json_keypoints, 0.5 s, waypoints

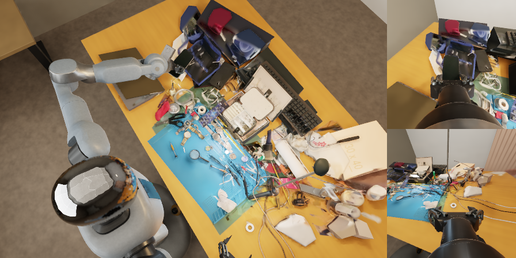R 300 -331 113, 78 22 -58, 25 -97 -3, 103. L 529 545 114, 52 29 -80, 39 -92 -8, 72. Camera 154 -192 1352, 19 30 -94, 84 -53 0
{"right": {"points": [205.8, -356.7, 182.3, 284.6, -270.9, 114.3, 315.1, -390.2, 110.7]}, "left": {"points": [467.0, 510.3, 210.1, 547.3, 502.4, 110.1, 511.7, 587.0, 117.2]}}

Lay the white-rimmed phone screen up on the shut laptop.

{"left": {"points": [307.5, 658.7, 191.2, 372.3, 641.7, 88.5, 367.1, 692.2, 89.4]}}
